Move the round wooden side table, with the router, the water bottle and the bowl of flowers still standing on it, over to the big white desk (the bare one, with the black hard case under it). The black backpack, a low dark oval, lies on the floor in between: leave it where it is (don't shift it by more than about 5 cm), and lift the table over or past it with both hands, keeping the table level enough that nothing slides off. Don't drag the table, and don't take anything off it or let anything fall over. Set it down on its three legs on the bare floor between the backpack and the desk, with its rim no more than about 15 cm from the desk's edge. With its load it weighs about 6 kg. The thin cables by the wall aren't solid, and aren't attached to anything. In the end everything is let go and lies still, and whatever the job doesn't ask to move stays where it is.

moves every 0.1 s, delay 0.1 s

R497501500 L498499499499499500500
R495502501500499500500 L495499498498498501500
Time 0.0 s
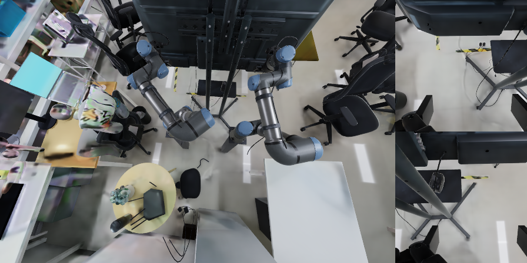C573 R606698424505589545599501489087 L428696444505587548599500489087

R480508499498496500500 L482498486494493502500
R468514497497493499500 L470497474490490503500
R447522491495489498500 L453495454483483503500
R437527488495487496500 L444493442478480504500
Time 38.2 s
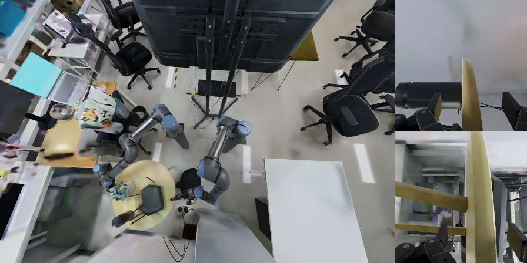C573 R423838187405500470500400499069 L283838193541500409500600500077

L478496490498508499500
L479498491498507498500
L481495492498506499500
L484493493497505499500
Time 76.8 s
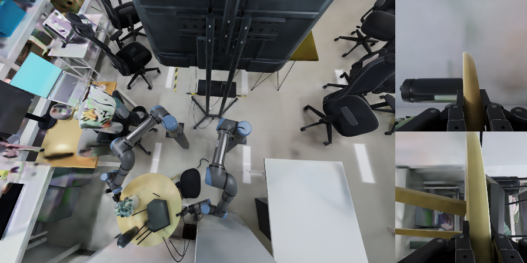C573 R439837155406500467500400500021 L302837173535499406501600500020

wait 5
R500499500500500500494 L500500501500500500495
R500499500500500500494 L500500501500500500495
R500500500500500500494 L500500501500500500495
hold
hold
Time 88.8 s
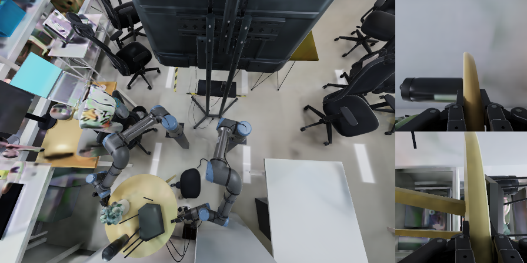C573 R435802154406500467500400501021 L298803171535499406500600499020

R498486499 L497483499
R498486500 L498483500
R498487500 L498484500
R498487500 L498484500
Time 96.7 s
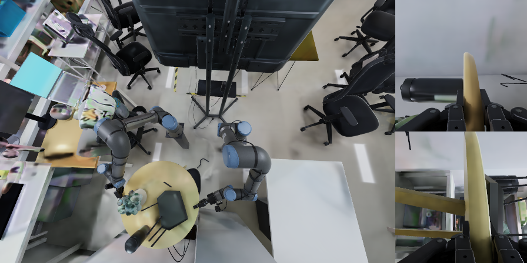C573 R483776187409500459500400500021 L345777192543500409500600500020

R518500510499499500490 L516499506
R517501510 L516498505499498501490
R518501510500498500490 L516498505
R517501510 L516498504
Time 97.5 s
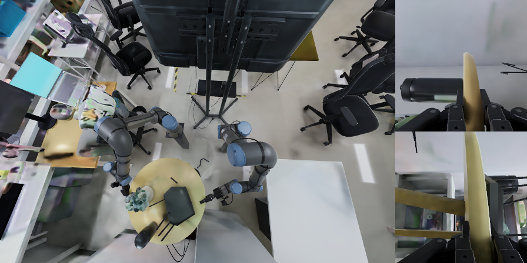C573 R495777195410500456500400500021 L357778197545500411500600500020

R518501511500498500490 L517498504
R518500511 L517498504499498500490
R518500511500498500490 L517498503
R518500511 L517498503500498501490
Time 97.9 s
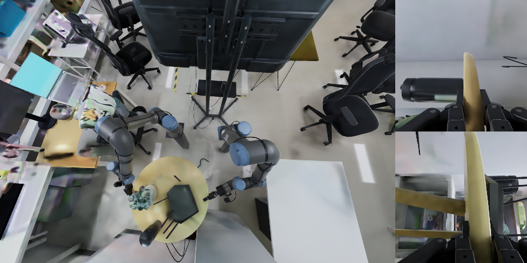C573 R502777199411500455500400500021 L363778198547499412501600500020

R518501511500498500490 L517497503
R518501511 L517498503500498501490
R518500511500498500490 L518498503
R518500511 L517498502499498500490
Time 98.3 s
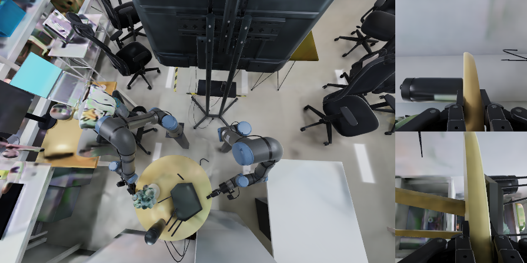C573 R508777203412500453500400500021 L370778200549500413500600500020

R518500511500498500490 L517497502
R517501510500498500490 L517498502499498500490
R516501509 L515498502
R514501508500498500490 L514498501
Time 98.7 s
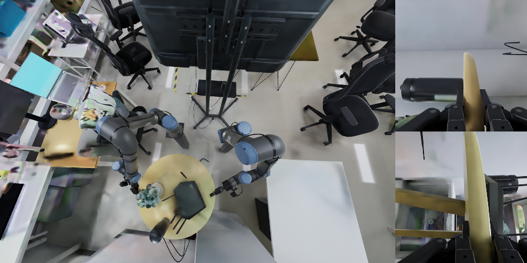C573 R514777207413500451500400500021 L376778201551500414500600500020

R511501506 L510498500499499501490
R509501505 L508497500
R505500503 L505498500
R504500502 L503498499
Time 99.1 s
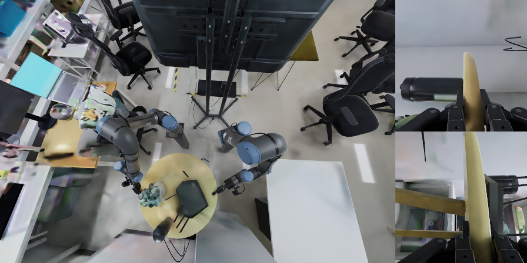C573 R518777209413500450500400501021 L380778201552500414500600500020

L500498499
L500498499
L499498499
L499498499
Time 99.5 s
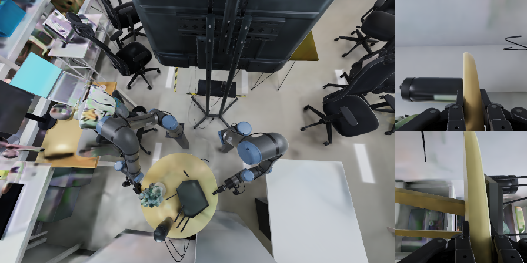C573 R519777210413500450500400501021 L381778201552500415500600500020

L499498499
L499498499
L499498499
L499498499
L499498499
L499498499
L499498499
L499498499
L499498499
L499498499
L499498499
R502501501 L501498500500499500490
R504501502 L503498500
R507501504501499500490 L506498500
R509501505 L508498499
R511501507500498500490 L511498499499499500490
R513501508500498500490 L513497499
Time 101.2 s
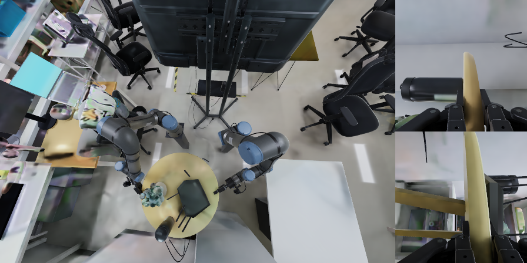C573 R521777211414500449500400500021 L383778201553500415500600500020

R515501508 L515497499499498500490
R516501508501498501490 L516498500
R516501509 L516498499499498501490
R516500509501497501490 L516498499
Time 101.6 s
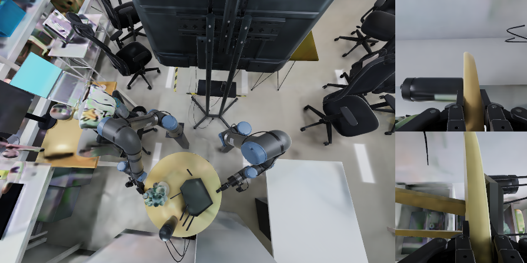C573 R527777214415500447500400501021 L389778201555500416501600500020

R516501508 L517498498499498501490
R516501508500497500490 L517499499499498500490
R516501508 L517498498
R516501508500498500490 L517498498500498500490
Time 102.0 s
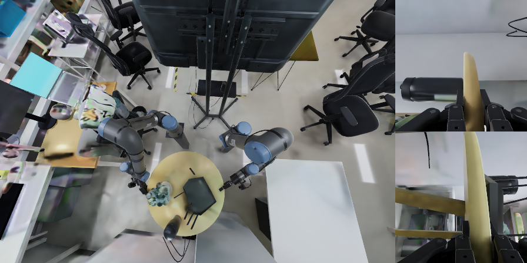C573 R532777217416500445500400501021 L395778201556499417500600499020

R516501508 L517498497
R516502508501498501490 L516499497500498500490
R516501508500497501490 L516499497499498500490
R515501507500497501490 L516498496499497500490
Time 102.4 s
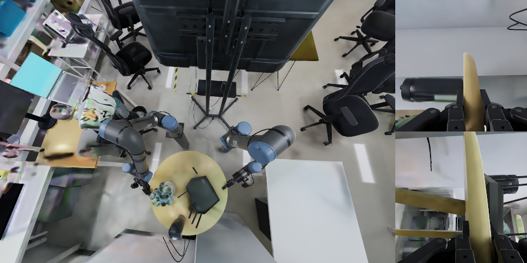C573 R538777220418500443500400500021 L401778201558500419500600500020

R515501507 L516499496
R515502506501498501490 L516499495499498500490
R515502507 L516499495
R515502507501497500490 L516498495499498501490
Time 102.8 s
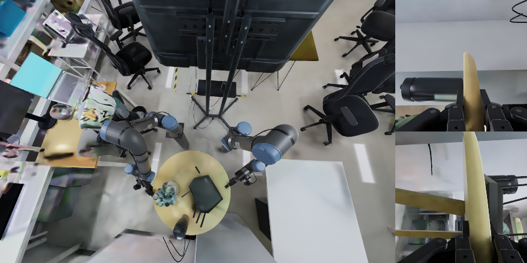C573 R544778222419499441500400501021 L407778199561499421501600500020

R515501507 L516499496
R514501507501497500490 L516498495499498501490
R515501506 L516498494499498500490
R514501506501497501490 L516498493499497500490
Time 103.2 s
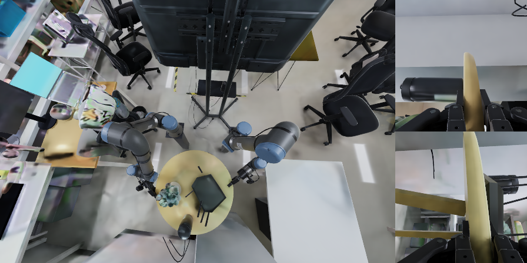C573 R549778224421500439499400501021 L413778198563500422500600500020

R515501506 L516499493
R514501506501497501490 L516500493500498500490
R515501506 L516501493500498500490
R514501506500497501490 L516500493
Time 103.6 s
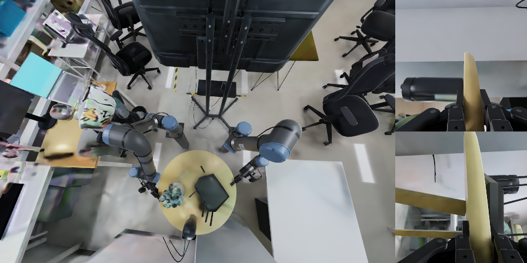C573 R555778226423500437499400500021 L420778196565500424500600500020

R514501505 L516500492499498500490
R514501505500497501490 L516499492499498500490
R514501505501497501490 L516499492499497500490
R514501506501497501490 L517499492
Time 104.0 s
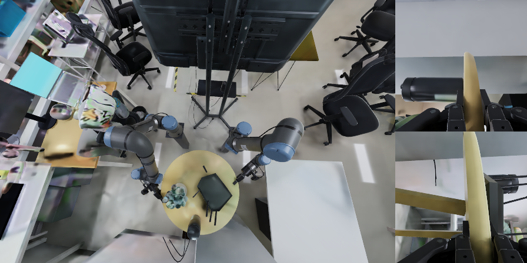C573 R560778228424500435499400501021 L426778194567499426500600499020

R514500506501497501490 L517500492500498500490
R513500505501497501490 L517500492500498500490
R513500505501497501490 L517500491500497500490
R513501505500497501490 L517500491
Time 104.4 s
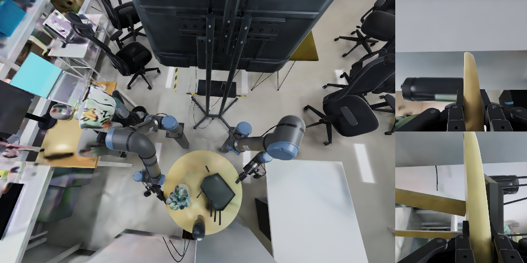C573 R565778230427500432499400500021 L432778192570500428500600500020

R513501506 L517500491499497500490
R513500505500497501490 L517500491
R513500505501497502490 L517499490499497500490
R513500504501496502490 L517499490499497500490
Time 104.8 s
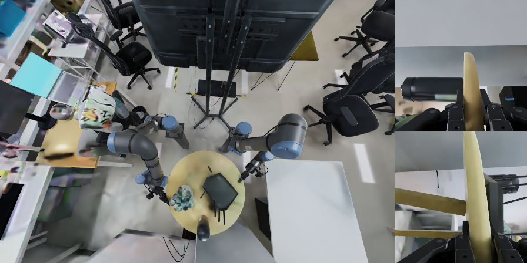C573 R570778232429500430499400501021 L439779189572499431500600499020

R511500504501498502490 L515499491
R510500504501498501490 L513500492500498500490
R508500503 L511499493
R506500503500498501490 L508499493
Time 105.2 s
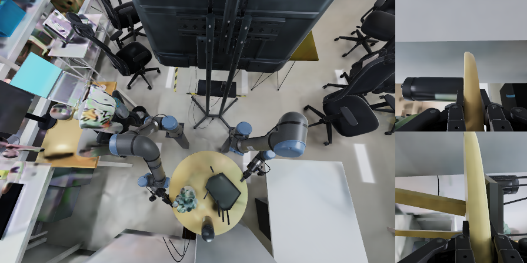C573 R574779233431500428499400500021 L444778186574499433501600500020

R503500501 L505499495499499500490
R502500501 L503499496
R500500501 L500499497
hold
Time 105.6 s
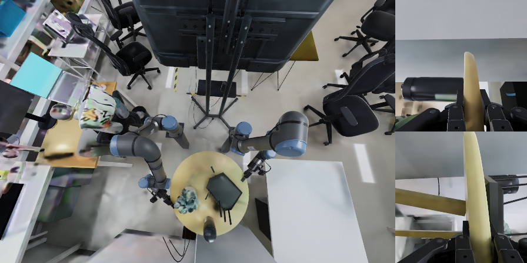C573 R576779234432500427499400501021 L447778185575499434501600499020

L499499498
L499499498
L499499498
L499499498
L499499498
L499499498
L499499498
L499499498
L499499498
L498499498
L499499498
L499499498
L499499498
R501499500 L501499497
R502499501501499501490 L503499497
R504499502501498501490 L506499495500499500490
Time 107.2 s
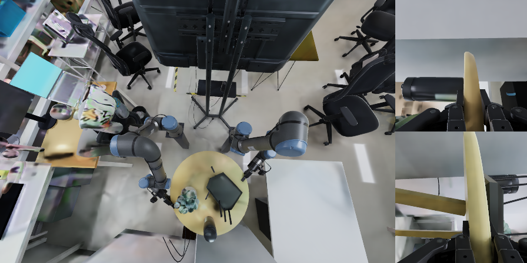C573 R576778234432500427499400501021 L447778185575499434501600499020

R505500503 L508499494
R508500503500498502490 L512499492500498500490
R510500503500497502490 L515500491499498500490
R512500504500496502490 L517499489499497500490
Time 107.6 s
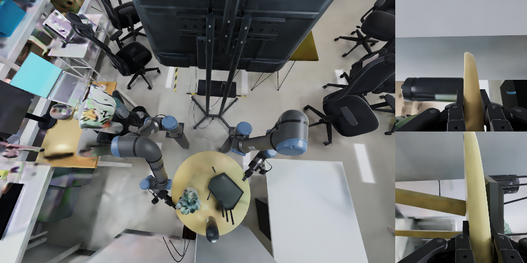C573 R579778235434500425499400500021 L451778183576499435501600500020

R512499504501496501490 L518499489499497500490
R512499505501497501490 L519499489500497500490
R512499505500497501490 L519499489500497500490
R511500505500497502490 L519499489500497500490
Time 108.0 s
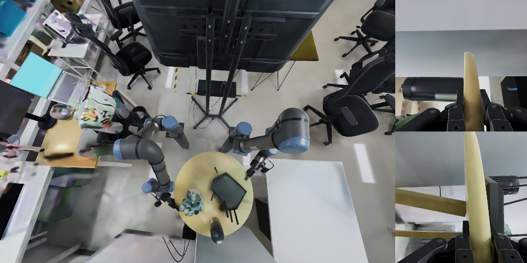C573 R583778236437501422499400500021 L457778180579499438501600500020

R511500505500497502490 L519499489499497500490
R511499504501497502490 L519499489499497500490
R511499505500497501490 L519499489499497500490
R511499505500496501490 L519499489499497500490
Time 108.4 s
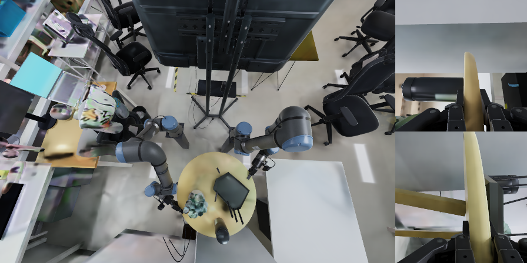C573 R588778238440500420499400500021 L464778177581499442501600500020

R511499505500496501490 L519499490499497500490
R511499505500496502490 L519499490500497500490
R511499505500497502490 L519499490500497500490
R510500506500497502490 L520499490500497500490
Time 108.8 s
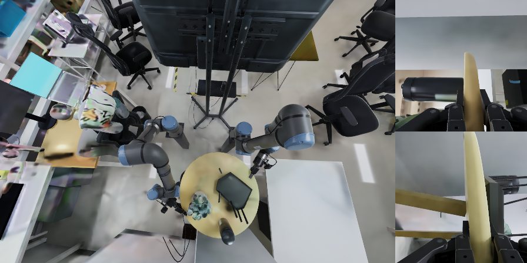C573 R592778240443500418499400500021 L471778174583499445501600500020

R510500505500497502490 L520500490499497500490
R510500506500496502490 L520499490499497500490
R510499506500496502490 L519499491499496500490
R510500507500496501490 L519500492499496500490
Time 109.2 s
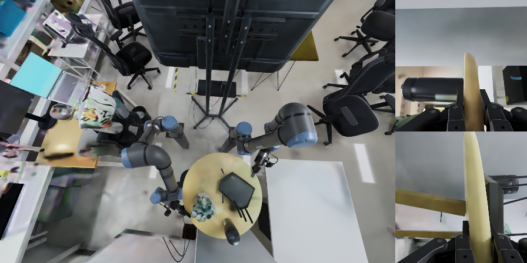C573 R597779242447500415499400500021 L478778171586499448501600500020

R510500506500497501490 L519500492500497500490
R510501507500497501490 L519501493500497500490
R509500507500497502490 L519500493
R509501508500497502490 L519501495499497500490
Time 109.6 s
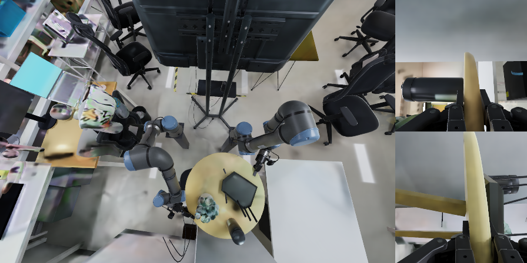C573 R601779244450500413499400500021 L485779169588500452501600500020

R509501508500497502490 L518501495499497500490
R508502509500497502490 L517502496499497500490
R507502510500497502490 L517502498499497500490
R507503511500497502490 L515503499
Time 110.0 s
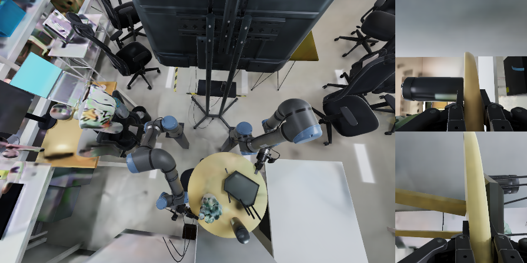C573 R604780248453500412499400500021 L492780168590499455500600500020

R506503511500497502490 L515503500499498500490
R505504511500498502490 L513505501
R505505510499498502490 L512505501499498500490
R504506510 L510506502
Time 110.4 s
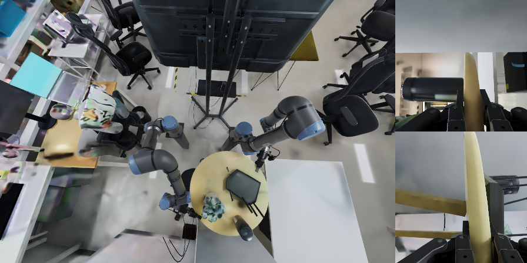C573 R607782252456501410499400500021 L497781168591500458500600500020

R504507510499498502490 L509507504500498500490
R502507510 L508507504
R502508510500498502490 L507508504499499500490
R501508509 L505509504
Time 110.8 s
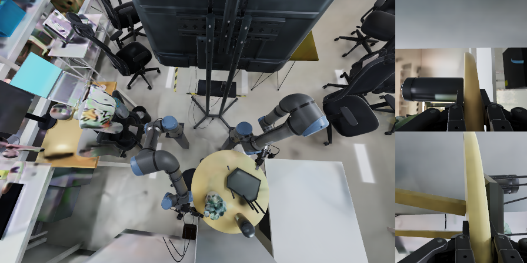C573 R609785256457500410499400500021 L501784170591500460500600500020

R501508508 L505509504499499499490
R500507507499499501490 L504510503
R500508507 L504509503
R500508506 L503509503
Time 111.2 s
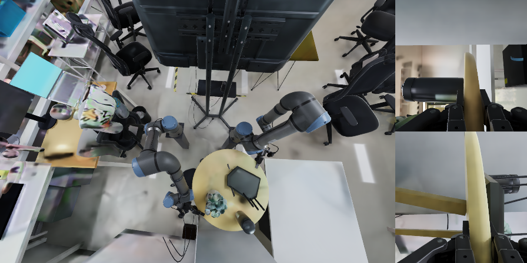C573 R610788259458501409499400500021 L503788172592499461501600500020

R500508505499499502490 L502509502500499500490
R500507504 L502509501
R499506504 L502508501
R498504502 L500505500
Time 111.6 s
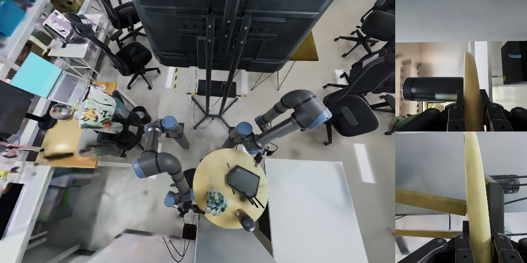C573 R610792261459501409499400500021 L504791174593499462501600500020

R499503502 L501504500
L500503499
L500502499
R498498499 L499500498
